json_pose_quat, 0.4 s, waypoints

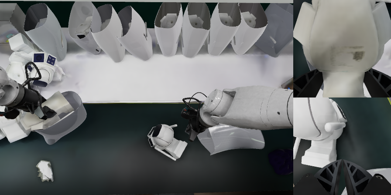R 326 -192 112, -7 24 -97, 88 -44 -17, 3. L 390 363 221, 12 -15 -98, 72 69 -2, 65. Camera 149 -4 856, 41 -1 -91, 0 -100 1
{"right": {"position": [0.326, -0.192, 0.112], "rotation": [0.119, -0.848, -0.516, -0.034], "gripper": 0.003}, "left": {"position": [0.390, 0.363, 0.221], "rotation": [0.085, 0.389, 0.916, -0.046], "gripper": 0.065}}

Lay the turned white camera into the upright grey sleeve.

{"right": {"gripper": 0.002}, "left": {"position": [0.392, 0.358, 0.175], "rotation": [0.099, 0.386, 0.915, -0.055], "gripper": 0.023}}
